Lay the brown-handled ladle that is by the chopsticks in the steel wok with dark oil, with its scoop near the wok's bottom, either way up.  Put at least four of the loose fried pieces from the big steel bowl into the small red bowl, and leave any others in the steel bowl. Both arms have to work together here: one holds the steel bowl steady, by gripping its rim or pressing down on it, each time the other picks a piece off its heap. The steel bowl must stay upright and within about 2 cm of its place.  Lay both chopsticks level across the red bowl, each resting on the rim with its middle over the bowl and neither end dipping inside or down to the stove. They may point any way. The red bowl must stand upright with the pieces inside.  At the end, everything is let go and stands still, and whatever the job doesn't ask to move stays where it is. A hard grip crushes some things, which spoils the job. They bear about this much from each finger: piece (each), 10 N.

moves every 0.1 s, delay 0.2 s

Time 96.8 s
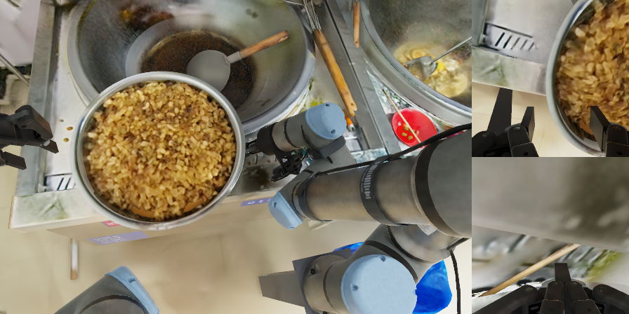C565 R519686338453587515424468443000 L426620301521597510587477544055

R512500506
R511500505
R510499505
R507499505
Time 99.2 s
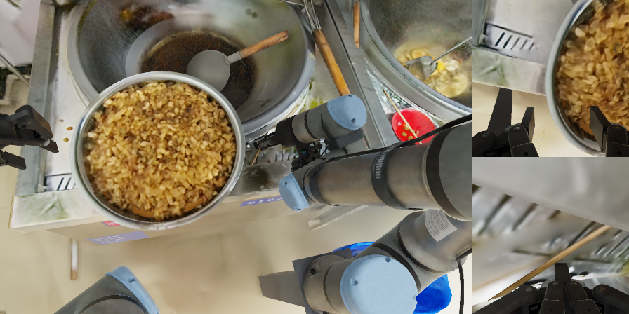C565 R532687344453587515424468443000 L426620301521597510587477544055

R502499502
R501500502
hold
hold
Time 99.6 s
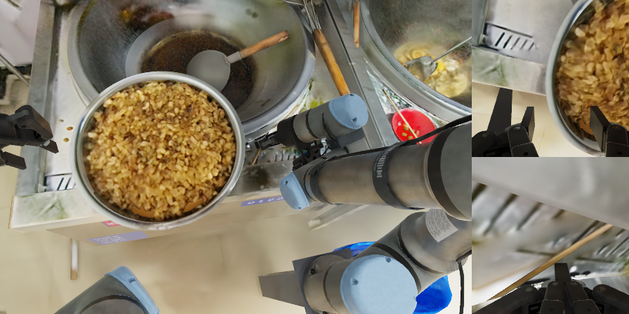C565 R533687345453587515424468443000 L426620301521597510587477544055

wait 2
R506499503
R511500506
R515500508
R514500508
R514500508
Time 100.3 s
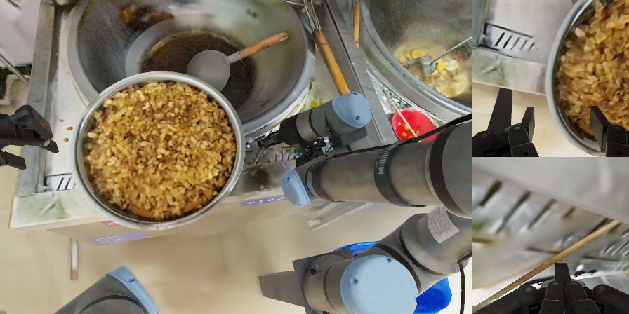C565 R536686347452587515424468443000 L426620301521597510587477544055

R514500509
R514500509
R514500509
R513500508
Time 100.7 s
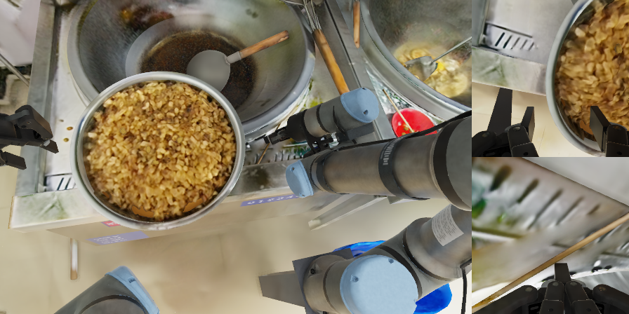C565 R541686350453587515424468443000 L426620301521597510587477544055

R513501509
R508501506
R510501504
R512500503
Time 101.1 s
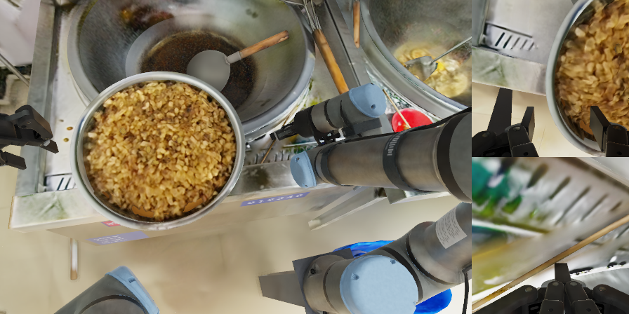C565 R545686353453587515424468443000 L426620301521597510587477544055

R516500505
R515500505
R514500504
R514500504
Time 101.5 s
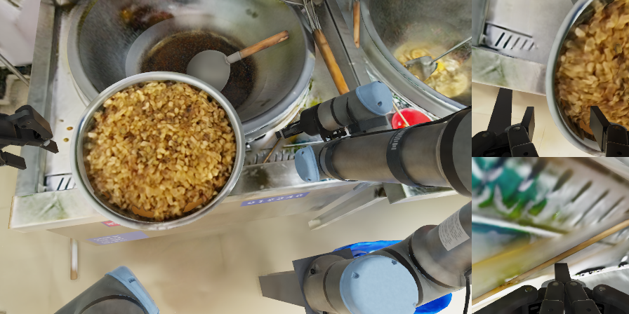C565 R550686354453587515424468443000 L426620301521597510587477544055

R514500504
R515500505
R516500505
R514500504
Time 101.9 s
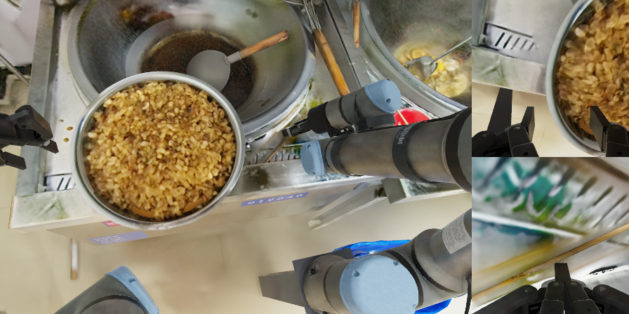C565 R555686356453587515424468443000 L426620301521597510587477544055

R508500502
R502501500
R499495500
R497489500
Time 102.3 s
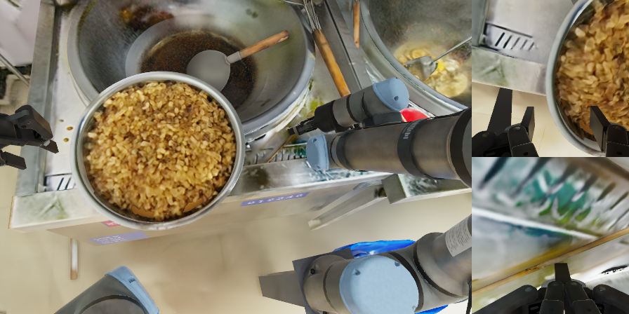C565 R559686357453587515424468443000 L426620301521597510587477544055

R497489501
R498489501500500500518
R500487500500500500518
R500483500500500500518
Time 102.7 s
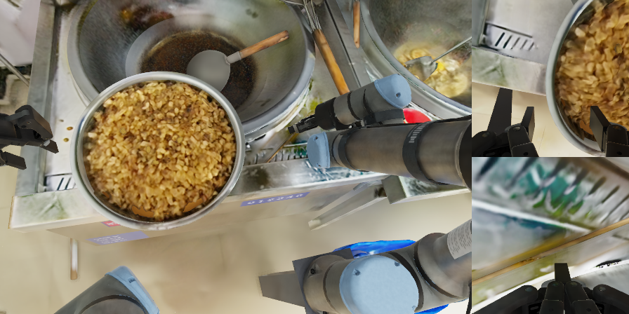C565 R558683357453587515424468443000 L426620301521597510587477544055

R500483500500500500506
R500483500
R500483500
R500487500
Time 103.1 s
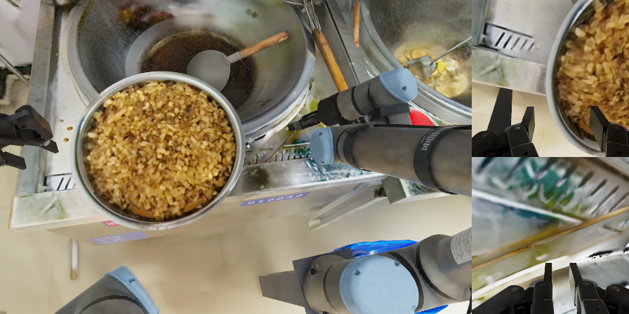C565 R558677357453587515424468444018 L426620301521597510587477544055

R500493501
R500498500
hold
hold
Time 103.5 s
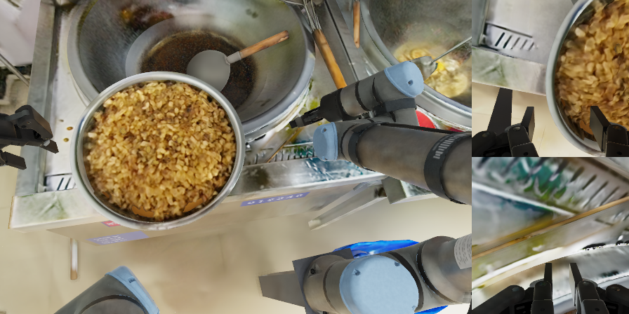C565 R558674357453587515424468443018 L426620301521597510587477544055

hold
R499500500501499500500
R499500499501496498500
R498501498503492497500
R497502497504488495500
R495502497505484493500
R494502495506481491500
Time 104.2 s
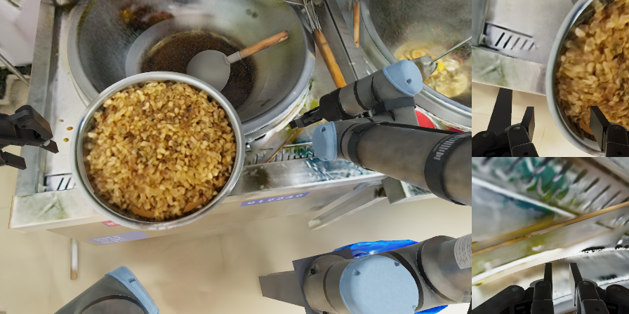C565 R557674357454588514428472436018 L426620301521597510587477544055

R494501495507477491500
R494501494507474491500
R495501493507472490500
R494500493508470489500
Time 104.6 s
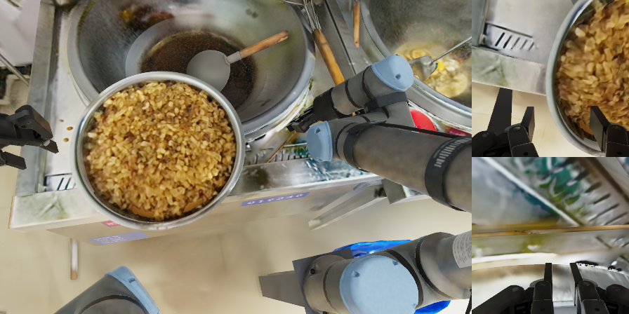C565 R556675354461592509446485417018 L426620301521597510587477544055

R495500493508468488500
R495499493507466488500
R496498493506465489500
R496498492505465490500
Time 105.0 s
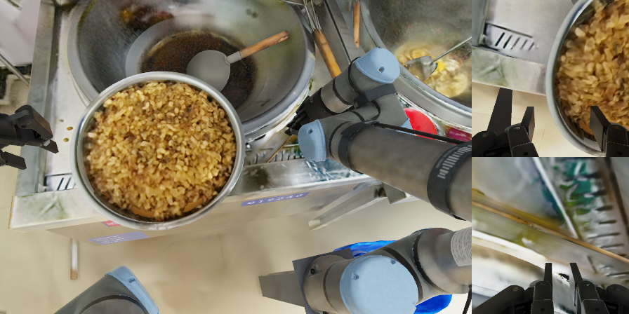C565 R554676352473596504483500402018 L426620301521597510587477544055

R497497493505466490500
R497496493505467490500
R498495494504468491500
R498495494503469491500
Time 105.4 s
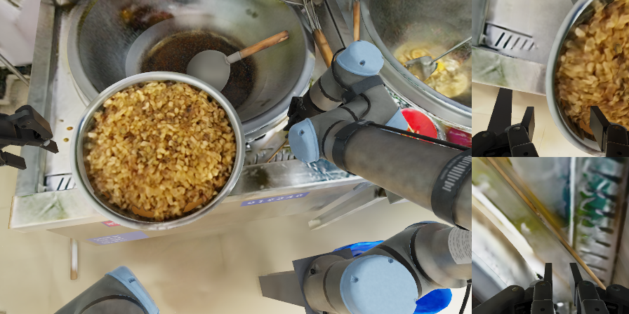C565 R553675349484599501527505404018 L426620301521597510587477544055

R499495495502472492500
R499495495502475493500
R500495496501478494500
R499495497501482495500
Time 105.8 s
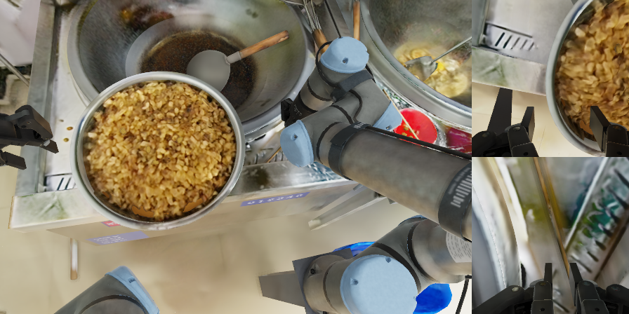C565 R553673346494600500560503420018 L426620301521597510587477544055

R499496499500487496500
R499498500500492498500
R500499500500497499500
hold
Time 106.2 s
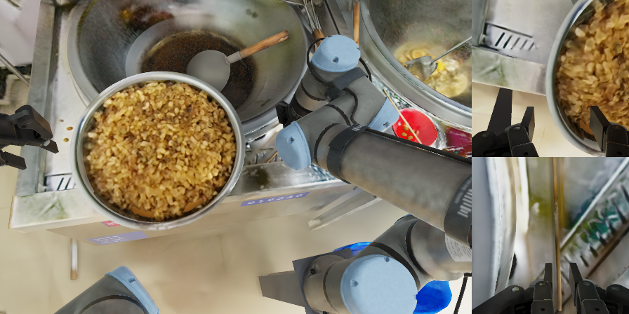C565 R553672345500600500574500433018 L426620301521597510587477544055

hold
hold
hold
R500506500
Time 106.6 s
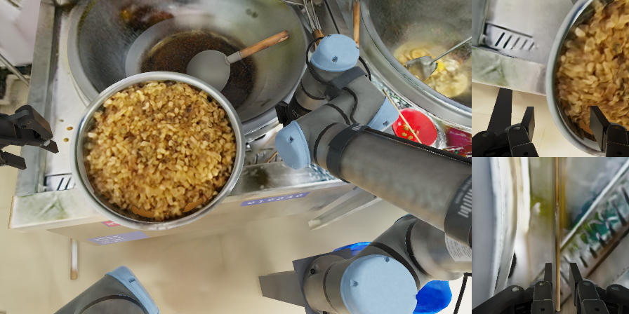C565 R553672345500600500574500433018 L426620301521597510587477544055

R500512501
R500517501
R501517501500499500500
R501512500
R501512500
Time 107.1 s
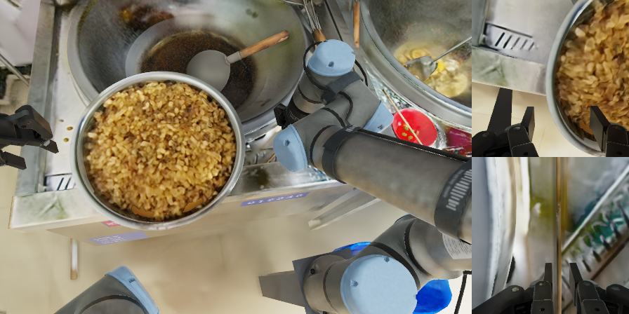C565 R552677346500600500574500433018 L426620301521597510587477544055

R501513500
R501517500
R501517500
R501515500
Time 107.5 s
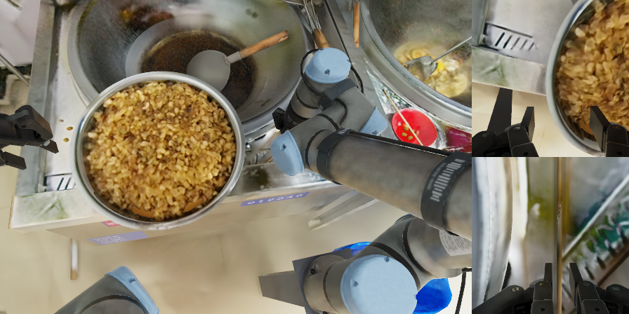C565 R553681346500600500575500434018 L426620301521597510587477544055

R501513500
R500511500
R500509500
R500507500
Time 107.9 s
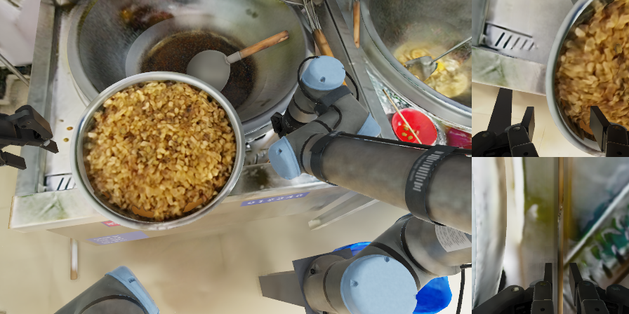C565 R553686346500600500575500434018 L426620301521597510587477544055

R501504500
R501502500
R500500500500500500482
R500501500500500500482
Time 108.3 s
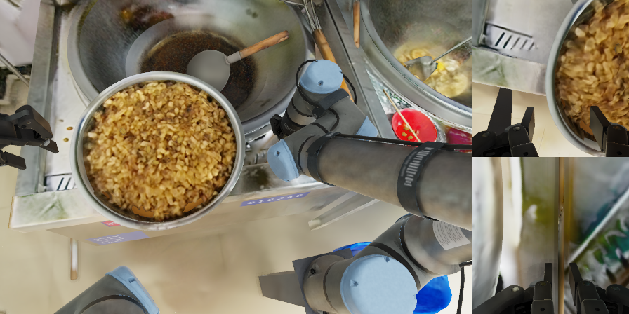C565 R553688346500600500575500434018 L426620301521597510587477544055

R500501500500500500482
R501500500
R501500500
hold
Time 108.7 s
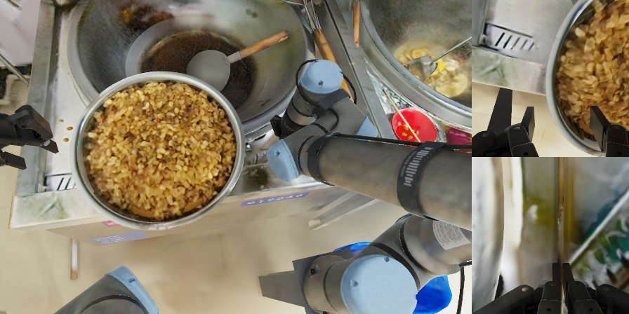C565 R552688346500600500575501434004 L426620301521597510587477544055

R501498501
R502495502
R505492505
R507489509
R509489511
R506491508
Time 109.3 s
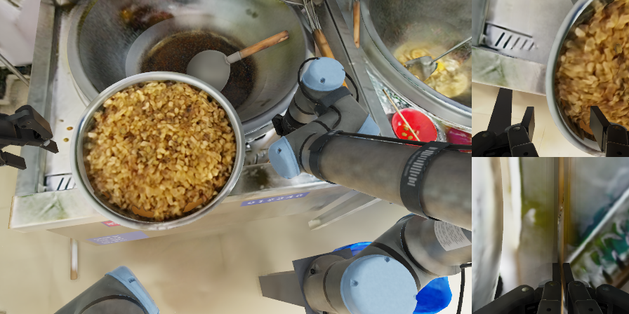C565 R554686347500600500575500434004 L426620301521597510587477544055

R503489504
R500486502
R500482502
R500483502
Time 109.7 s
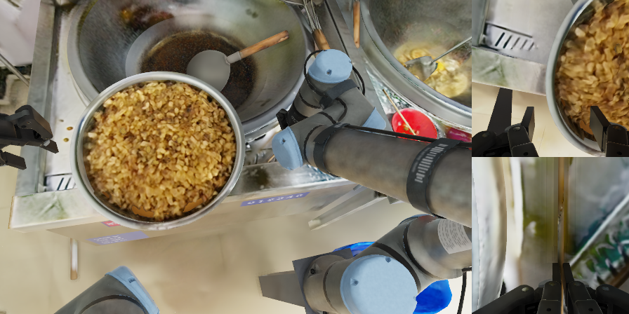C565 R556682349500600500575500434004 L426620301521597510587477544055

R501482502
R501482503
R500485502
R500485502
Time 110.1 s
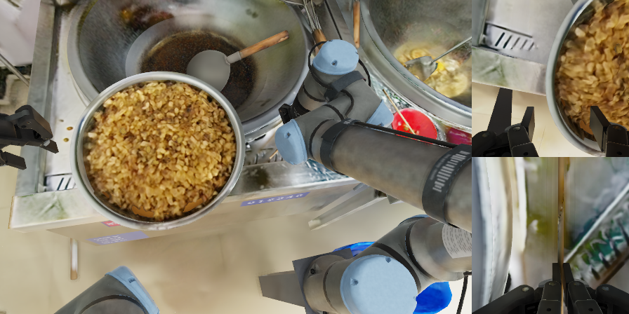C565 R557676349500600500575500434004 L426620301521597510587477544055

R500485502
R500482502
R500483502
R500482502
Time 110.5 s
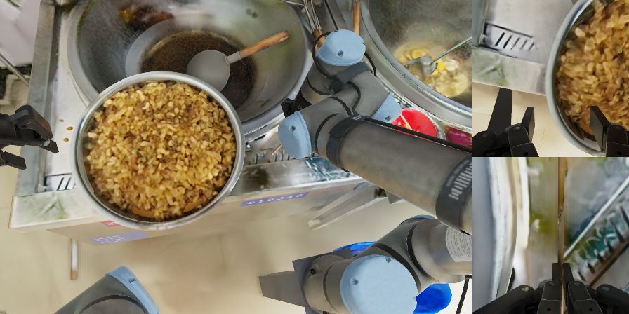C565 R557671349500600500575500434004 L426620301521597510587477544055

R500482502
R501485502
R500491502
R500496501
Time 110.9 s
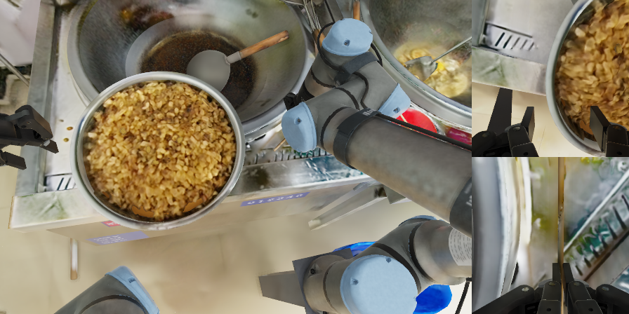C565 R557665350500600500575500434004 L426620301521597510587477544055

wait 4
R502499503500502500496
R508498509500508500496
R519498517500517500496
R530497524500526500496
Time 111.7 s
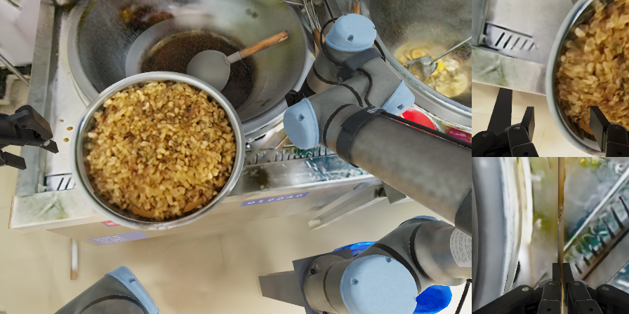C565 R558664351500600500573500431004 L426620301521597510587477544055

R542497530500533500496
R553497535500540500496
R564498536500545500496
R574498535500549500496
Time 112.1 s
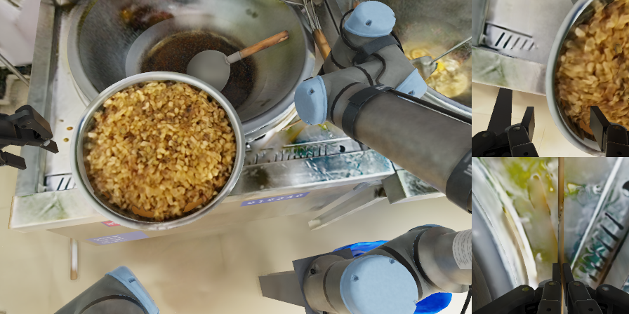C565 R572663361500600500541500409004 L426620301521597510587477544055

R583499532499550500496
R590501528499552500496
R593502521500552500496
R594503513500551500496
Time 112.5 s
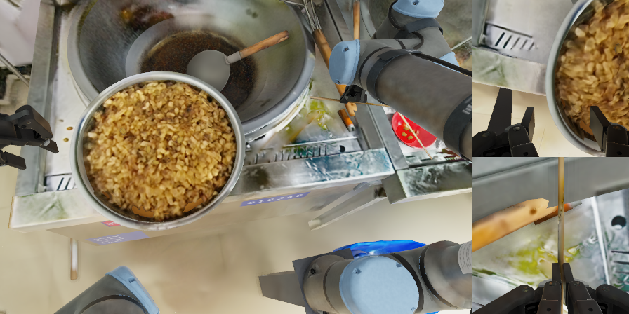C565 R601662374500600500478500402004 L426620301521597510587477544055

R593504507500547500496
R588505501500543500496
R578506496500538500496
R565505493500532500496
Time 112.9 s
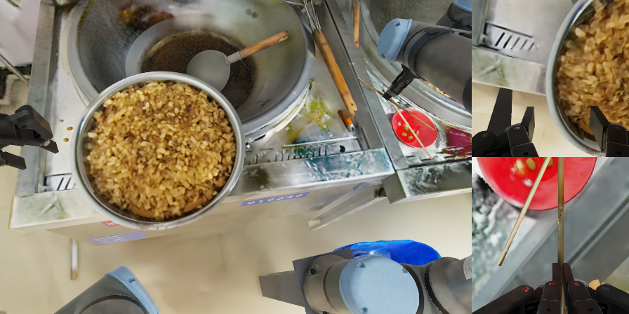C565 R635663377500600500425500434004 L426620301521597510587477544055

R550504492499524500496
R531503494500514500496
R514502497500506500496
R503501500
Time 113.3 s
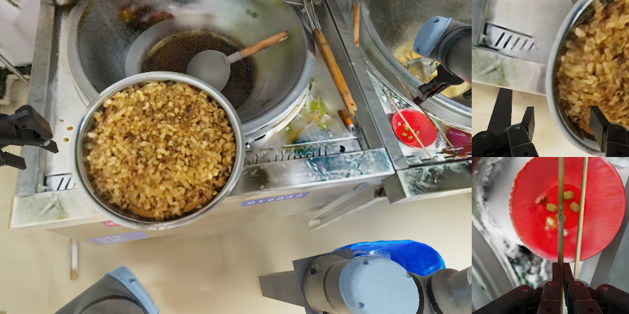C565 R655664375500600500408500462004 L426620301521597510587477544055

hold
hold
hold
R500513500
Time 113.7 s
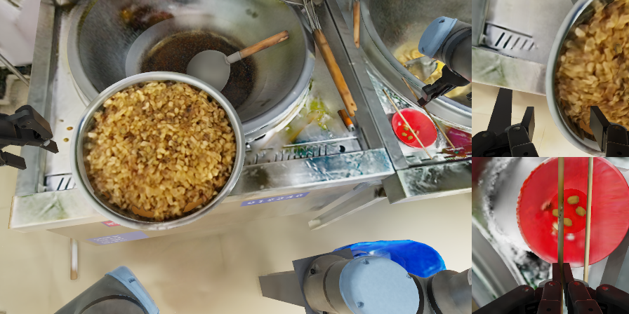C565 R656665375500600500407500463004 L426620301521597510587477544055

R500534500
R500543499
R500528499
R500509499
hold
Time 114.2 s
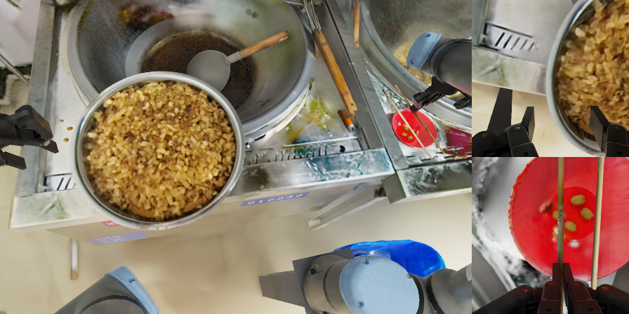C565 R656676375500600500407500463004 L426620301521597510587477544055

hold
hold
R500500499499500500514
R500500500500500500509
R500500500500500500509
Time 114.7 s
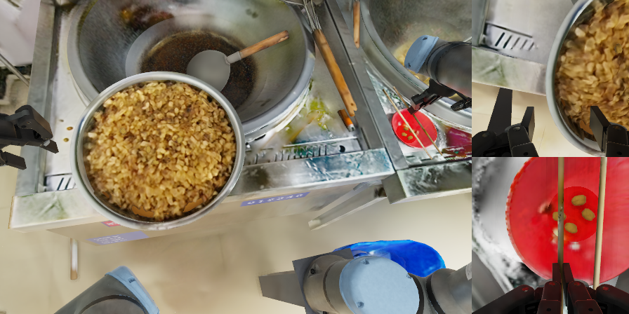C565 R656676375500600500407500463004 L426620301521597510587477544055

hold
R500499500
hold
R500493501
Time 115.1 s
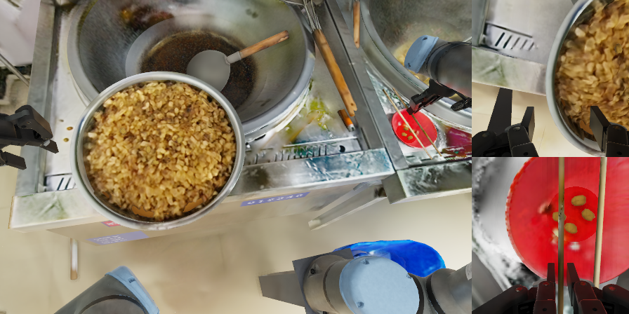C565 R656676375500600500407500463013 L426620301521597510587477544055

R500489500
R500483500500500500505
R500483501500500500505
R501488501500500500505
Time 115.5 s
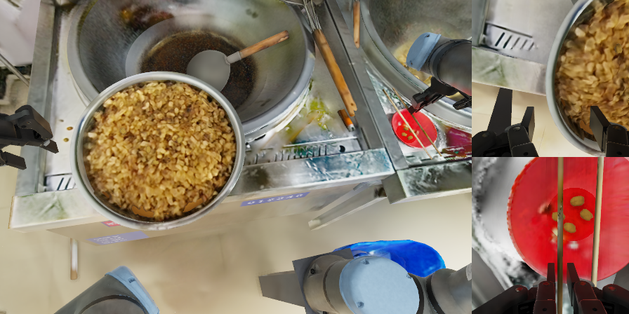C565 R656673375500600500407500463013 L426620301521597510587477544055

R500494501
R500498500
hold
hold
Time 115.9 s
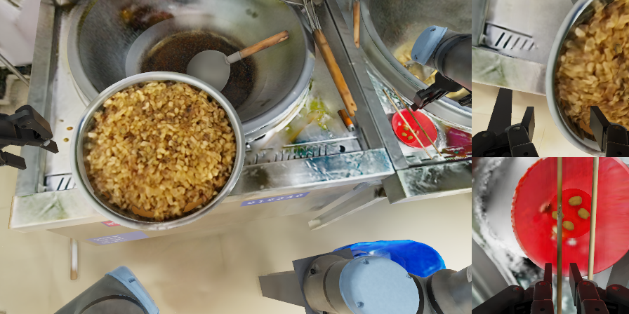C565 R656670375500600500407500463018 L426620301521597510587477544055

R501489502
R502465504
R502435505
R501416502
R499417498
R498440496
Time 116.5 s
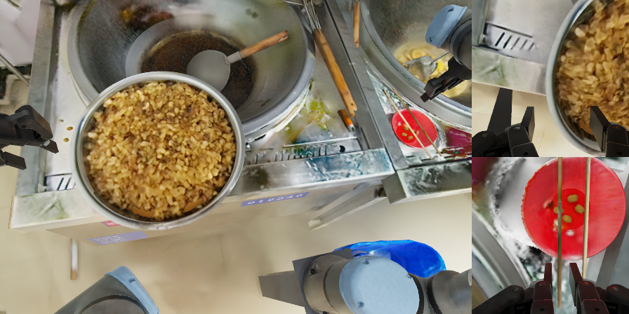C565 R656651376500600500407500463018 L426620301521597510587477544055

R499471497
R500493499
hold
hold
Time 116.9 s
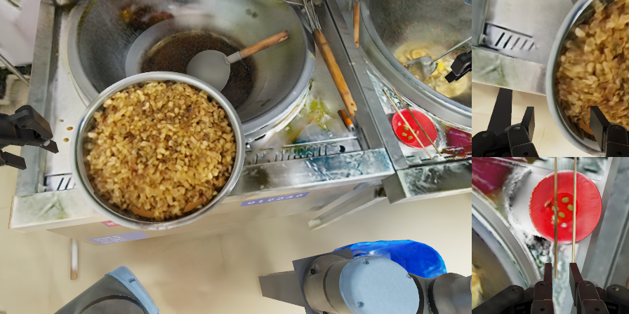C565 R656636375500600500407500463018 L426620301521597510587477544055

hold
hold
hold
hold
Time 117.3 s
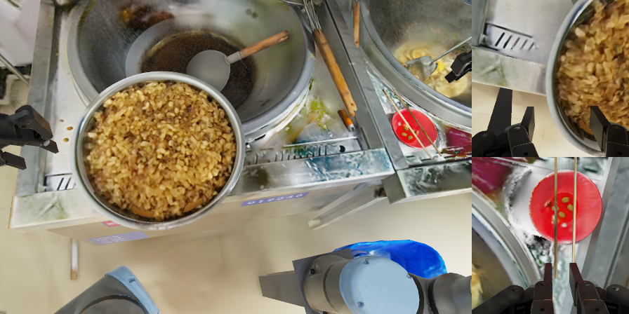C565 R656636375500600500407500463018 L426620301521597510587477544055

hold
hold
hold
hold
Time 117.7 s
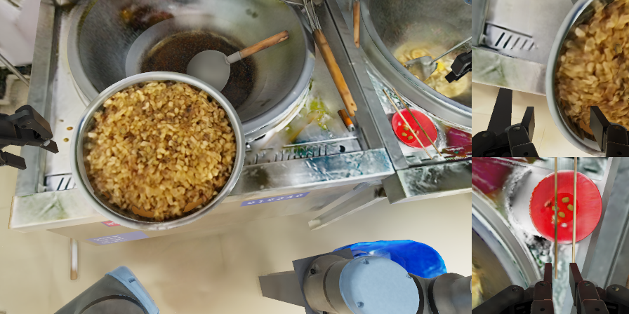C565 R656636375500600500407500463018 L426620301521597510587477544055

hold
hold
hold
hold
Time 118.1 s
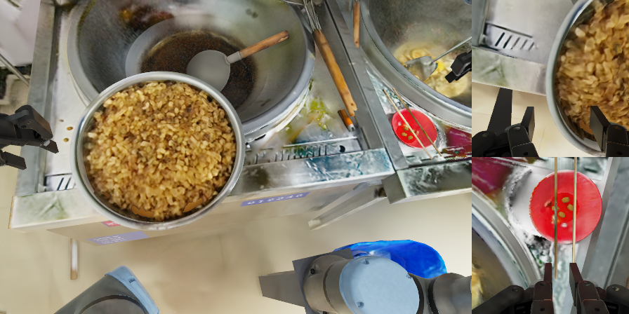C565 R656636375500600500407500463018 L426620301521597510587477544055

done
